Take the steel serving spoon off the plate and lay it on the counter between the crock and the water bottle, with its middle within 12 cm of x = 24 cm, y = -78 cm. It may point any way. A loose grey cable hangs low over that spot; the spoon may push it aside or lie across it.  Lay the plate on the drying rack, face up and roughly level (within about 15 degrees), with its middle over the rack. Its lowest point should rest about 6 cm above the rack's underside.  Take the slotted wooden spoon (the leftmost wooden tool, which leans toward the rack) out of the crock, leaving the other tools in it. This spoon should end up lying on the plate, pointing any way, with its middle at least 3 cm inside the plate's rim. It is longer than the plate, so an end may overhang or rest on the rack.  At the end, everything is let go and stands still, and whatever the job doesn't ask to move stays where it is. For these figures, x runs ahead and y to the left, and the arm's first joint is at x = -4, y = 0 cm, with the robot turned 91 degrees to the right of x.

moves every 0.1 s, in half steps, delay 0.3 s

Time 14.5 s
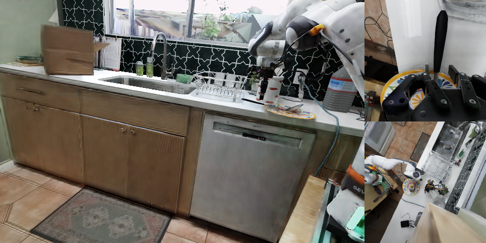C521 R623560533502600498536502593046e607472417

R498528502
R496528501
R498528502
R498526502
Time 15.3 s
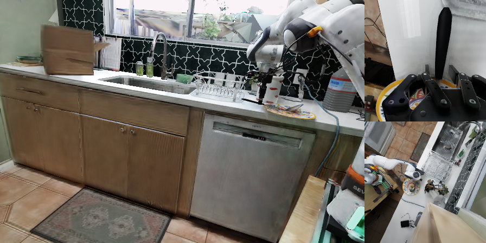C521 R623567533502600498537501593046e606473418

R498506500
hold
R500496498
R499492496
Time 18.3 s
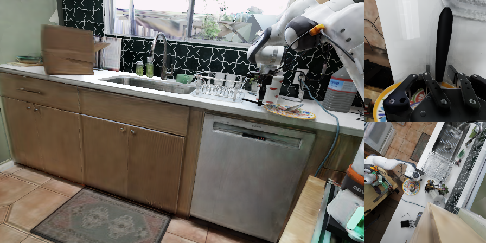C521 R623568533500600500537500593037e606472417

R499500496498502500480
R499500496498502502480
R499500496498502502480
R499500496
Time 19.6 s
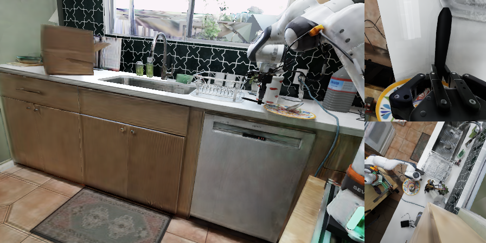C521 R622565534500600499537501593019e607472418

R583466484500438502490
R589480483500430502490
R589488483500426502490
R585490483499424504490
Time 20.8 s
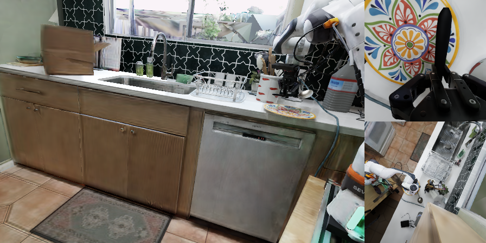C521 R658553532501600497454503589019e624467419

R596494520506422499490
R600496525504420499490
R605502529504420497490
R609506532502422496490
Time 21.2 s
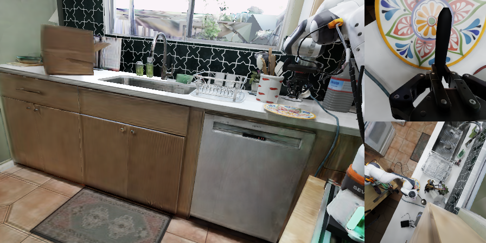C521 R671553531499600498429501570019e630467421

R609510532501422496490
R607510534501424496490
R590520534501432496490
R575528532502442496490
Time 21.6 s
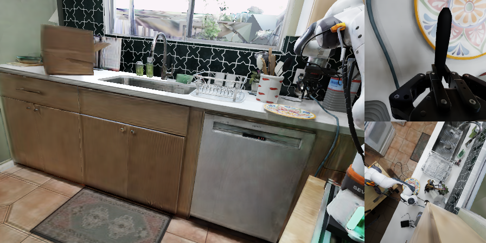C521 R689553534498600500406499535019e639471425

R545546528502458496490
R523558523502472498490
R505558521502482498490
R501554522504486499490
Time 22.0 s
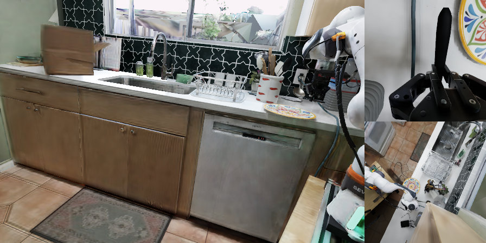C521 R703556536499600499400499506019e648477430

R501544522506490497490
R501536520508492499490
R504520519508492499490
R502510514508492499490
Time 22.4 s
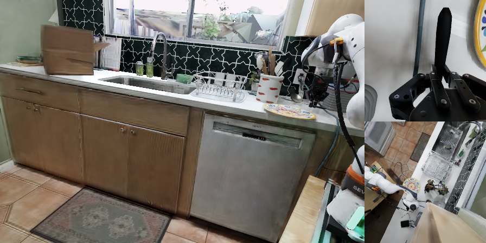C521 R704565536499600496400499500019e650482432

R502506512506492499490
R500506512506492499490
R500506512506492499490
R500506512506492499490
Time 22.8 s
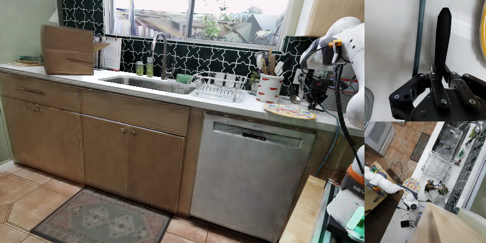C521 R705568537500600497400500499019e650483433

R501504508506494501490
R499502504
hold
hold
R499498496
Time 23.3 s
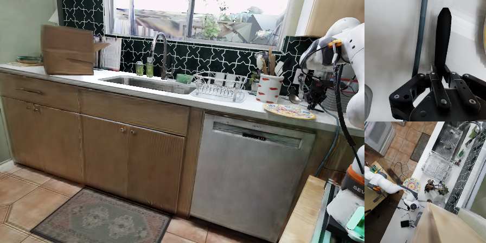C521 R705569539500600499400500496019e650483433

R497498496
R497496496
R497496496
R497496496
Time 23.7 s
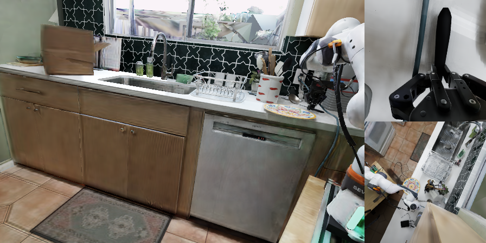C521 R705569539500600500400500496019e650483433

R496496498
R498496498
hold
hold
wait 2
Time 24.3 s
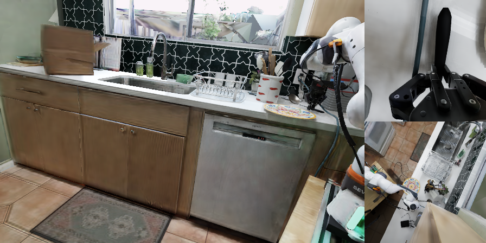C521 R705569539500600500400500496019e649483433

hold
hold
R500502500498500498520
R500502500498500498520
R500502500498500498520
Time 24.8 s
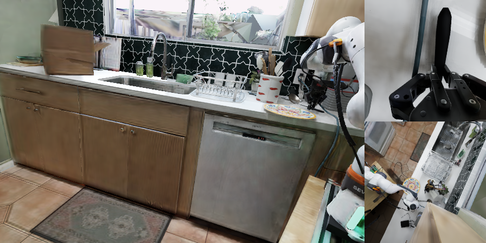C521 R705569539500600500400500496019e649483433

R500502500498500498513
hold
hold
R504502499
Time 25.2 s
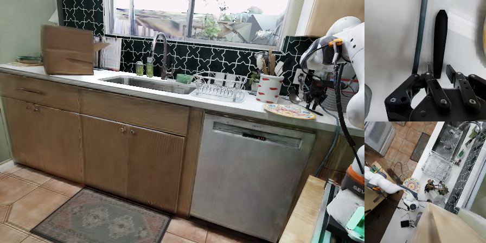C521 R705569539500600500400500496038e649483433

R504502499
R504502499
hold
hold
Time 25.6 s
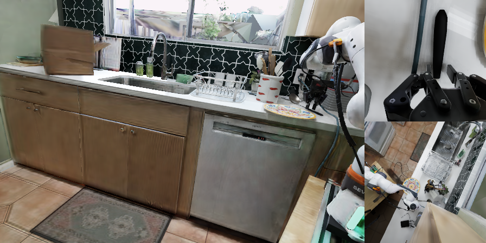C521 R704569539500600500400500495039e649483433

hold
R500456500500502500500
R500412498
R486394484505514509500
R472392470510522517500
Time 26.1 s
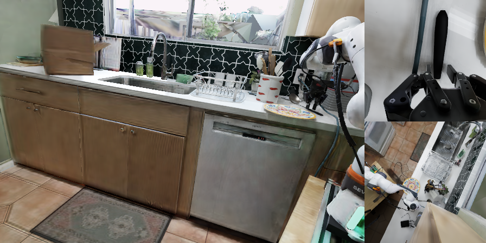C521 R705569539500600500400500495039e649483433

R454420446517536528500
R437452425521544539500
R422476412524552545500
R415486405526554546500
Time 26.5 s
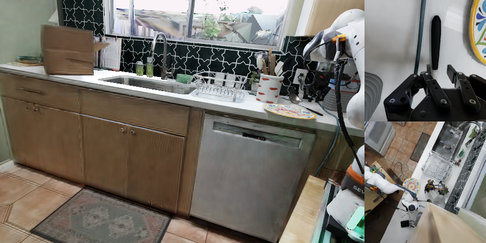C521 R704555538498600502400498501039e649477429

R410488402528556546500
R406484399530558546500
R406482397530558548500
R408478396530558548500
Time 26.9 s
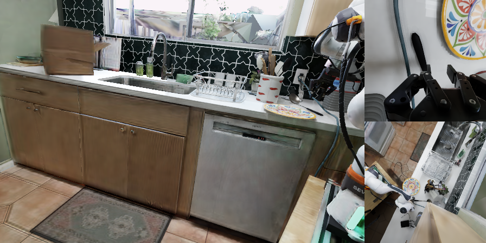C521 R697551528482597515405479524039e647463417

R412476396530558546500
R416474397530558546500
R416474397530558546500
R418474397531558544500
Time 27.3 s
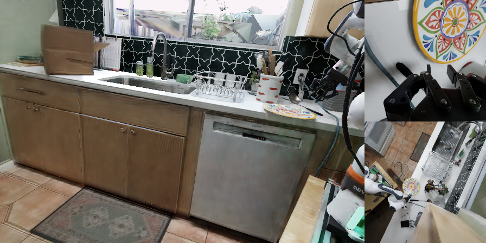C521 R687550516469588535422455544039e646451399

R423478393533554542500
R426484388535550541500
R435496379540542537500
R442504372542538534500
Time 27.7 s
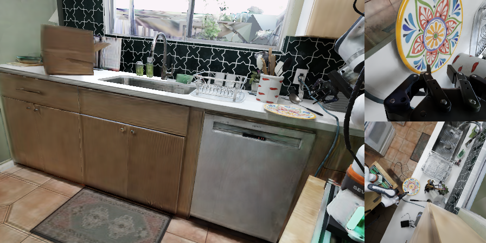C521 R676548504464574556450434555039e648444378

R451518363547532530500
R458526358551528527500
R465536379552524523500
R476538404552522519500
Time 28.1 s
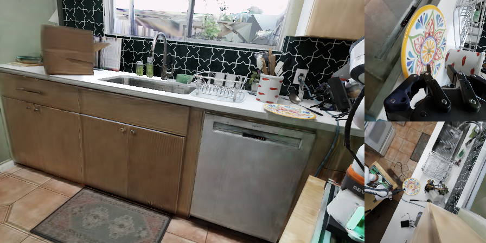C521 R666550489465555576477416550039e651444358

R493546447546522516500
R507560479539522511500
R521554497524516503500
R526552505507510495500
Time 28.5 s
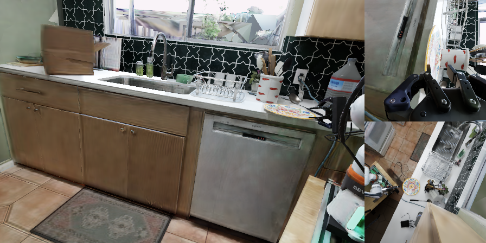C521 R659558471467530590494405530039e655446347

R527538509499506492500
R529518514499506492500
R529504512501506492500
R527500509503508494500
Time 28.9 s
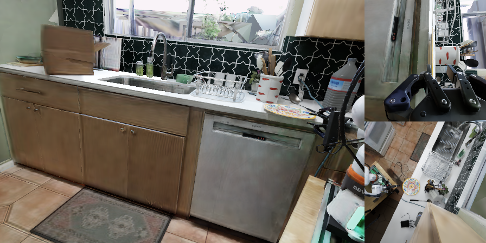C521 R657562468471515595502401516039e656444360

R519498506502506496500
R510500503
hold
hold
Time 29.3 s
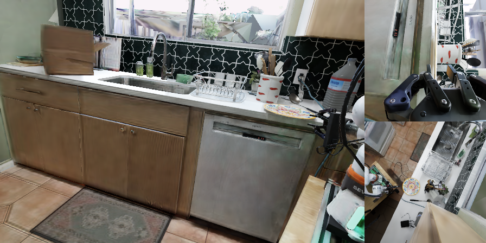C521 R659564470473516595500401517040e655444365

hold
hold
hold
R493504521
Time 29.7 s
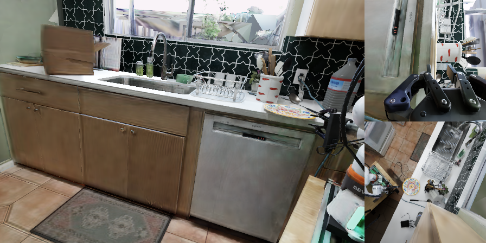C521 R660564470474516595499401516040e655444366

R489508541
R484512550
R485516540
R485518536496496498500
R488516531
R488512529
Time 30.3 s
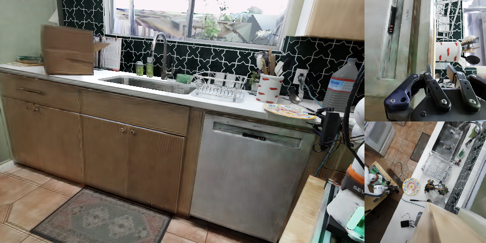C521 R659564475476514596500401515040e653444371

R489510527
R489508525
R491508523495498505500
R489508521495498505500
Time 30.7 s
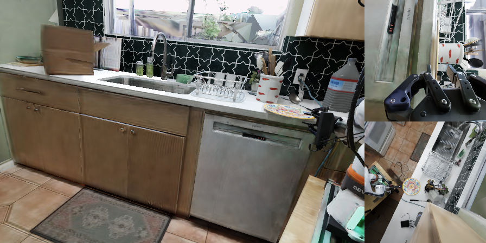C521 R658566479475515596497401515040e651445378

R489508521497498506500
R490508515497500506500
R493508511497500508500
R493506505495498507500
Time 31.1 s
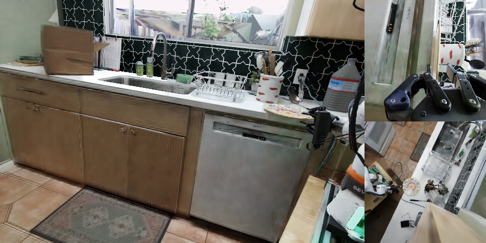C521 R657566482475515596496401515040e649445381

R494504503497498508500
R494502503497498508500
R494502501497498508500
R494502501497498506500
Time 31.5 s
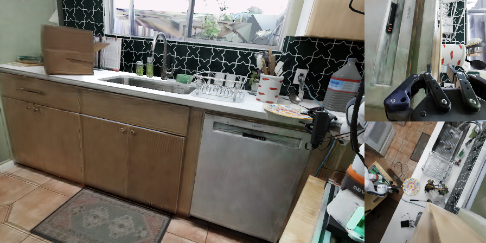C521 R657567484475516596496401515040e648445384

hold
hold
hold
R504500499
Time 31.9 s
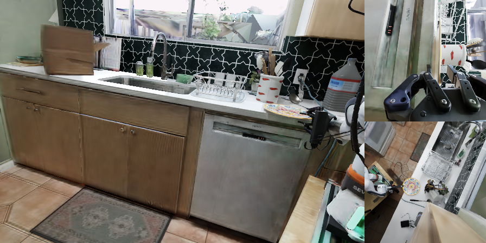C521 R656567484474516595499401516040e647445384

R504500497
R502500498
hold
hold
